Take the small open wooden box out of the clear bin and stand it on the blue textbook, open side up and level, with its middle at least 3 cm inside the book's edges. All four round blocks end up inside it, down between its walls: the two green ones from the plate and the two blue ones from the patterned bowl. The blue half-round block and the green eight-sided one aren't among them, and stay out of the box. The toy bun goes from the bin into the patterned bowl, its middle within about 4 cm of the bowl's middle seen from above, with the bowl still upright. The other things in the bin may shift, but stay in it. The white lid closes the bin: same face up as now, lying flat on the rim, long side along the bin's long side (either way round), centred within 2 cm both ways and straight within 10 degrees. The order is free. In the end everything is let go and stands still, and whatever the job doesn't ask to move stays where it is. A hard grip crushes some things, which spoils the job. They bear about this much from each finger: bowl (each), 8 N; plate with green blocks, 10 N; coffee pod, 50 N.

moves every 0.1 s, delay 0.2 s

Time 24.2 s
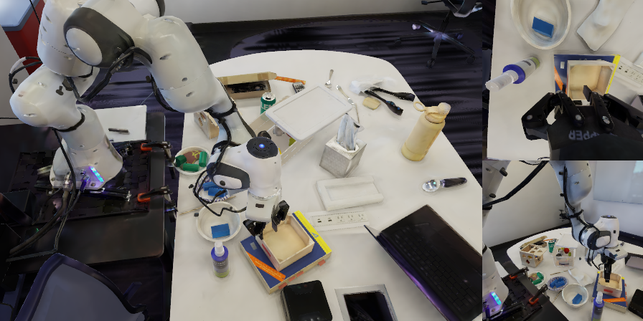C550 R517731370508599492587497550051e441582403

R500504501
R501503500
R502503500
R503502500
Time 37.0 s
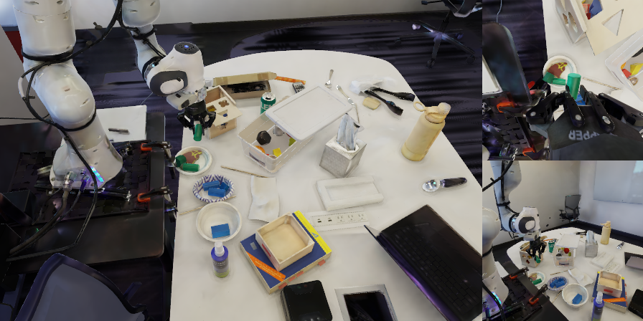C550 R460728470501600500600499499030e415565447

R501503500
R501503500
R502503500
R501503500
R501503500
R501503500
R502503500
R502503500
R502502501
R503501501
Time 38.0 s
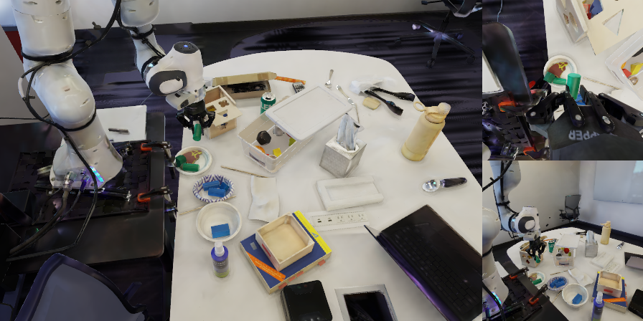C550 R460728469501600500600499499030e414564446

R503500501
R502500501
hold
hold
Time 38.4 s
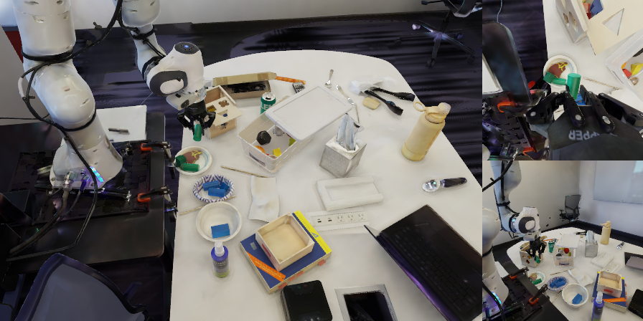C550 R460729470501600500600499499030e415565446

hold
R504500499e502501500
R516501497499497501490e508503499
R534503492499493502490e518508498
R555506483497489504490e530513495
R575509468496485505490e542519490
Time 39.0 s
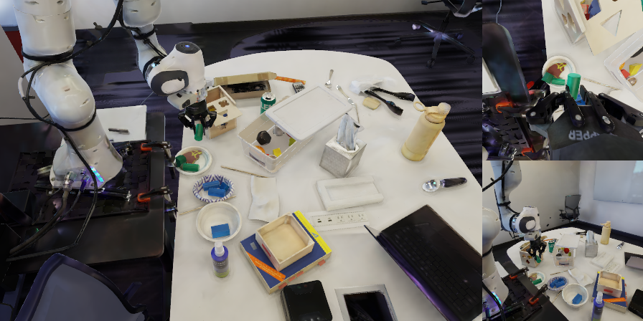C550 R462728470501600500600499500030e416565446

R591512452495481507490e551526484
R600514433494479508490e558532477
R602516415493477510490e561537469
R598517397493477511490e561541460
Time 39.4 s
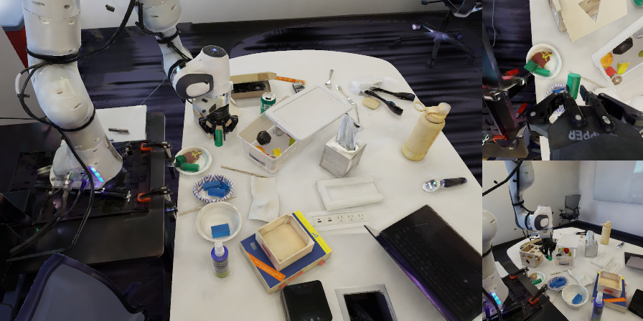C550 R483729460498600496599502513030e425569443

R567515426495483510490e545533469
R559514417496483511490e541535464
R551512408495483512490e537536459
R549509389495482513490e534538451
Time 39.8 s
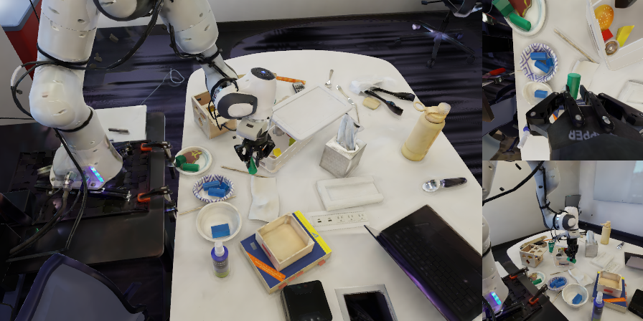C550 R510731430492599487595511530030e440578432

R542507378496484513490e530539445
R531506384497487513490e524537447
R519506407498489512490e518533455
R512506442500492509490e512525470
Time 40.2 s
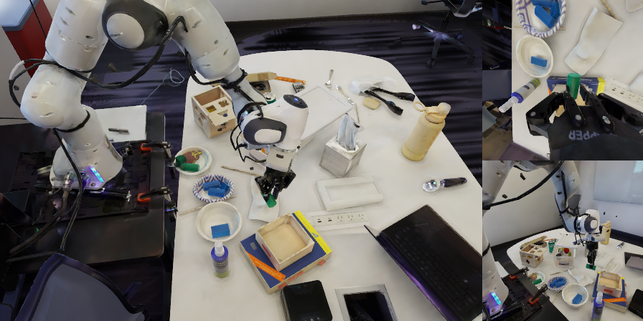C550 R522733396484596478588524542030e448587420

R508505477501494506490e508516484
R505503499502495504490
R503501509502496504490
R501499509502497503490
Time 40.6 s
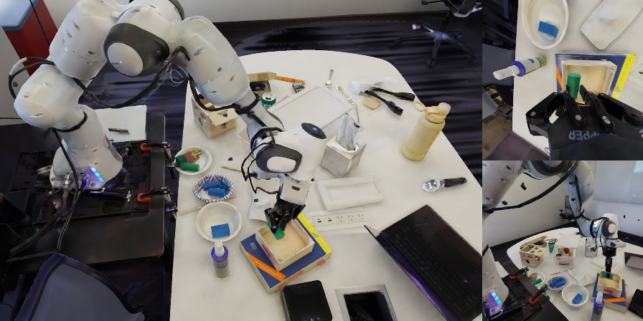C550 R525734374479594474584531545030e451593410

R500499506502497503490
R499499504502497503490
R499500504502498502490
R499500503
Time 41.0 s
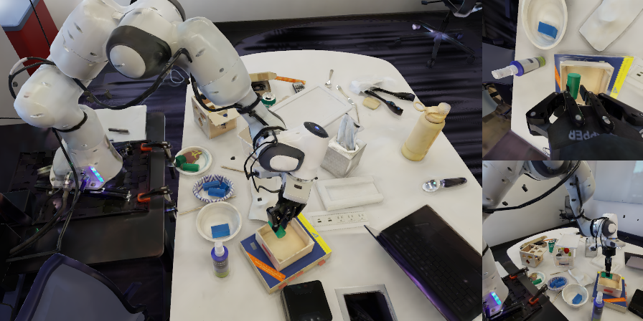C550 R526734375478594474582532547030e452594410

R499501501
hold
hold
hold
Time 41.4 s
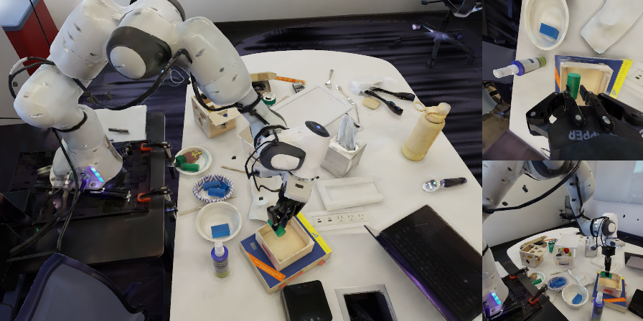C550 R526734376477594475581533549030e452594410

hold
R501500502
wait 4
R497508501
R494516501
R492528500
R493535498
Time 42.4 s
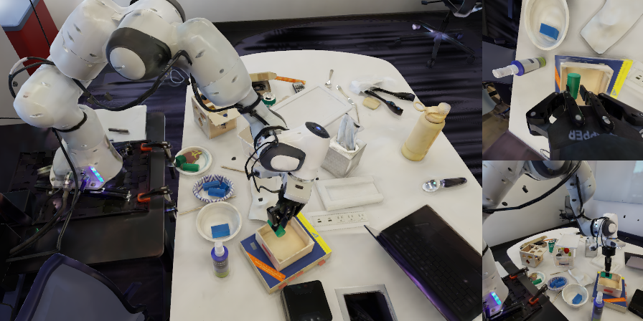C550 R526735376477594475581533549030e452595409

R495536497
R498526495
R500522494
R500521495
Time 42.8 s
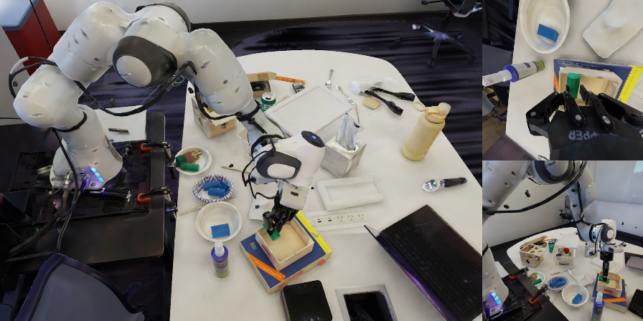C550 R523743377476594477580533550029e454598409

R500523497
R500524497
R500523498
R501519497
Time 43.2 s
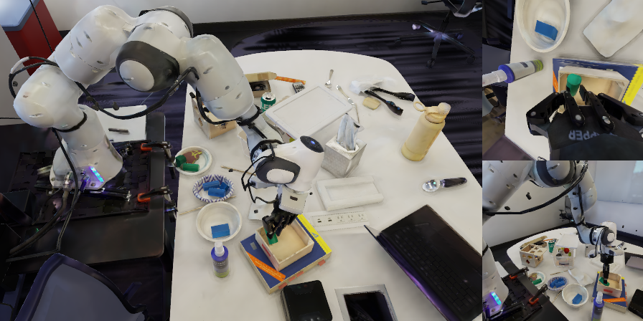C550 R523746376476594477580533550029e455601408

R502514495498500497490
R503511494498500497490
R503509494498500497490
R503506494497500498490
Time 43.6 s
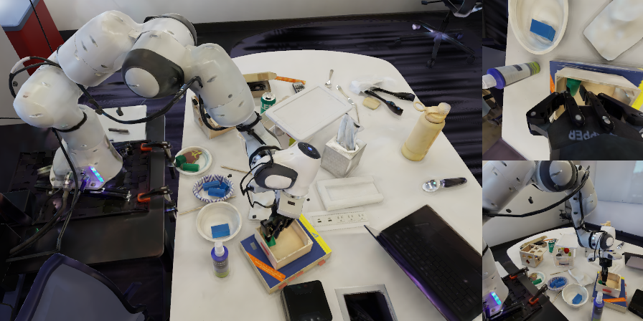C550 R522752376475594477580533550029e457604408

R503506494497500498490
R503506494497500498490
R503506494497500498490
R503506494497500498514
R503506494498500498509
R502506496498500498509
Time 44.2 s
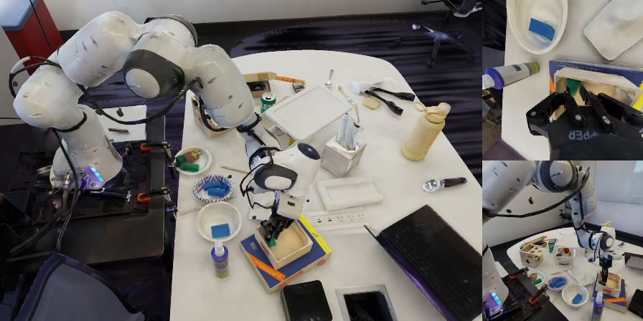C550 R522752376476594477580533550029e457605408

R501504497
hold
R501496500
R501494501
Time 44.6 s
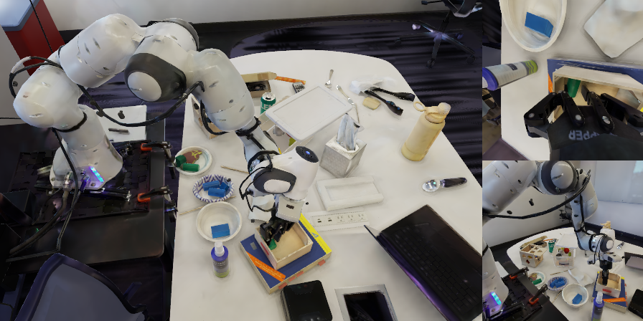C550 R522755375477594476581532550038e458607407

R500494501
R499495501
R498495501
R497496500
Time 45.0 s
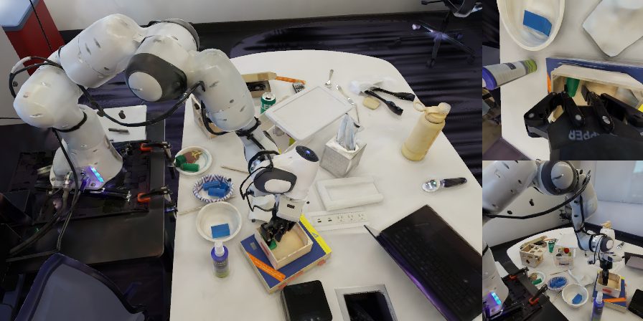C550 R523755375478594475581532549038e458607408

R497496500
R496497500
R496498501
R495498501
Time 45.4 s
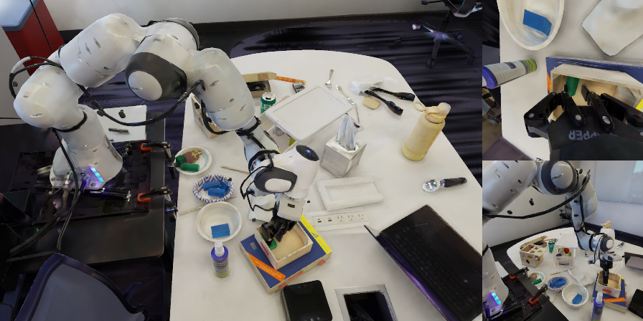C550 R523754374478594475581532549038e458607408

R496499501
R497499501
hold
hold
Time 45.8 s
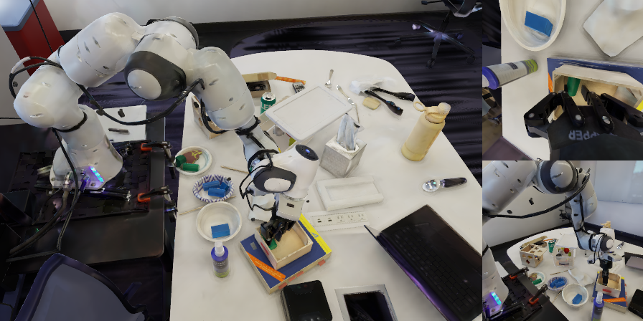C550 R523754375478594475581532549038e458606408

hold
R502492502
R504484505
R507470507
R508460510
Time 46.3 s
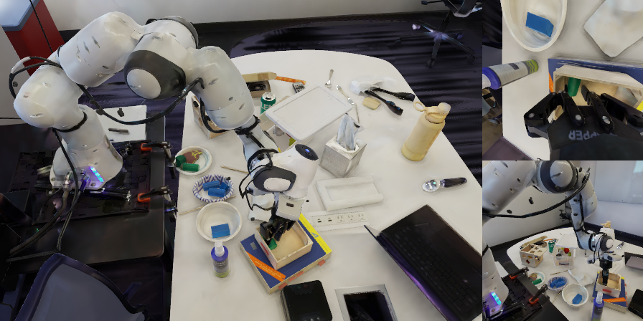C550 R522753375478594475581532549038e457605408

R507445512
R505435513
R503437512502500500518
R501442511503500500518
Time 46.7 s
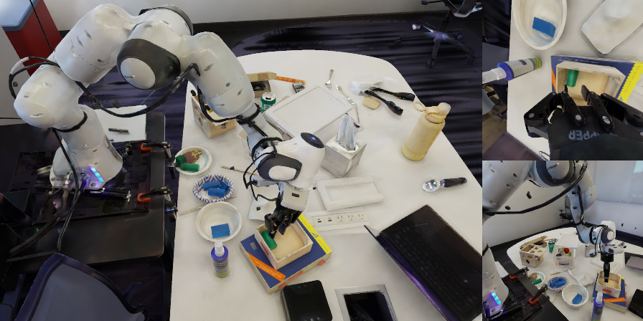C550 R525742376478594473581533549038e455599410

R498463510503500501516
R497483509504499501507
R497498508504499501500
R498505507504499501500
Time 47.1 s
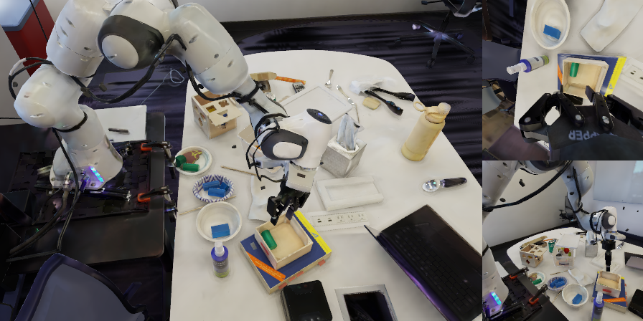C550 R527724377478593472582533547056e449589411

R500506506504499501500
R502504506504499500500
R504503504503499500500
R504503503
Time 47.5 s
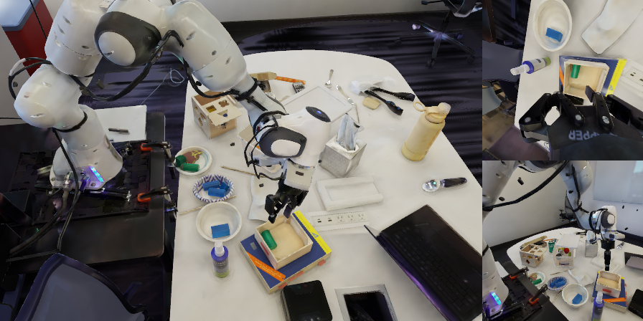C550 R525724378477594473581534548056e448588412

R504503501
R504502500
R504502499
R504502498
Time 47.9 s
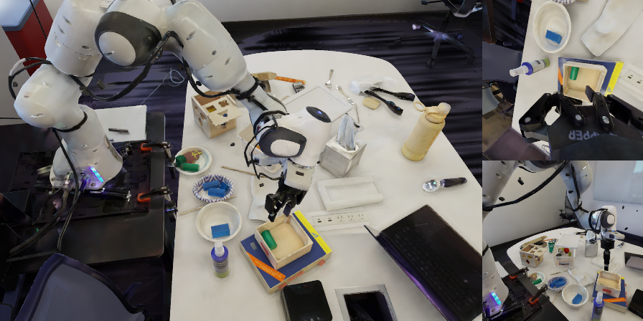C550 R525724379477594475581533549056e448588412

R504502498
R503503498
R502502499
R501502499
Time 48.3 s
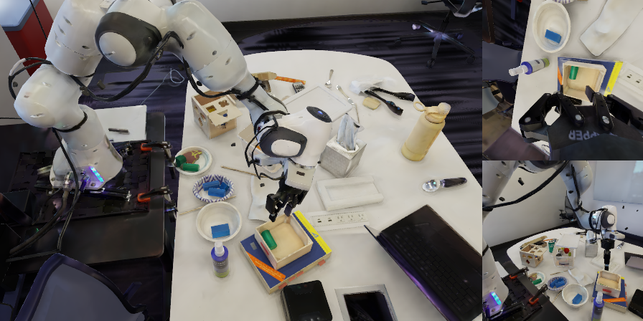C550 R526724379477594475581533549056e448588412

hold
hold
hold
hold
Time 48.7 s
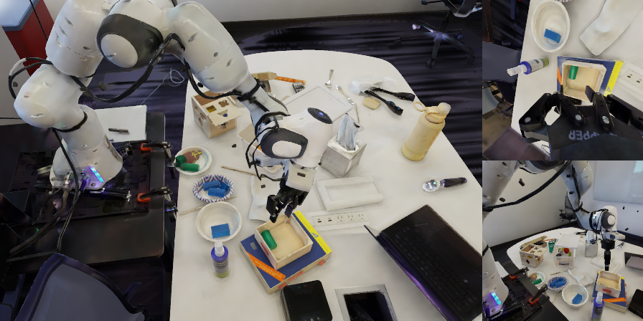C550 R526725379477594475581533549056e449589411

hold
R498501506501499500500e499498501
R494506522505495501500e499497505
R486513546509490503500e498495512
R474521572514485505500e497492520
R460526594517480506500e496489529
R446527609519476507500e493485536
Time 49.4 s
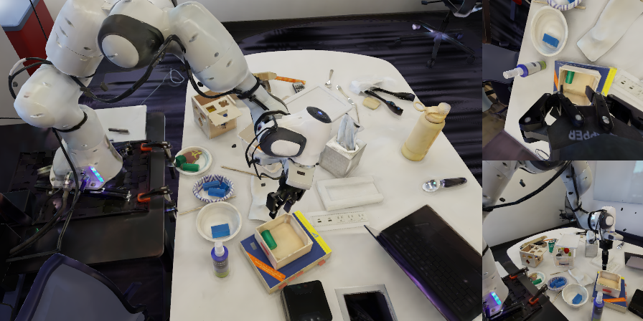C550 R525727386477595480577530556056e449589413

R431525615520474508500e489482540
R418520612521473507500e484478542
R407514603520472507500e479475541
R400509588518473506500e476473539
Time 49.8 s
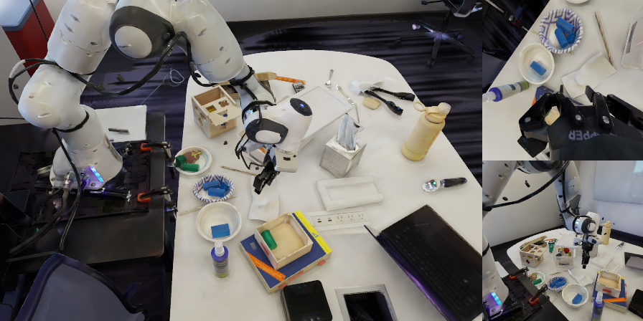C550 R513739419473596495560521577056e449588421

R398504572516474505500e473473536
R400500555513476503500e472474533
R407497538510479502500e472475529
R418494524508482501500e473477524
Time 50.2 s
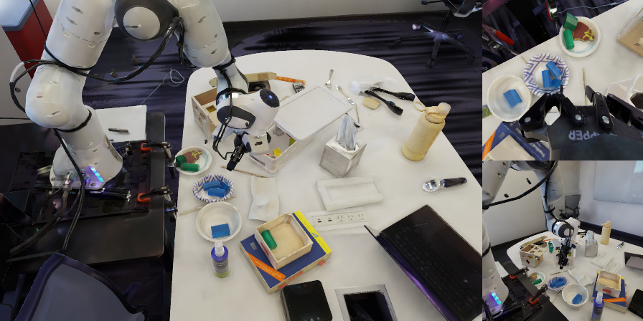C550 R486746449465593507535506593056e447585433

R434492513505486500500e475479518
R454490504503490499500e479482511
R473489499501494499500e483485506
R487489496500497499500
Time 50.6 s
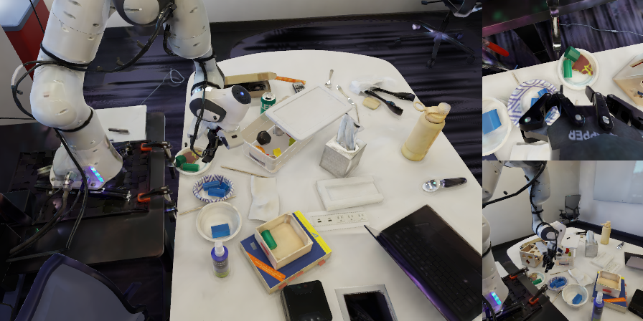C550 R464748459461591509518498598056e442582440

R494489496
R496490496
R495491496
R494491496
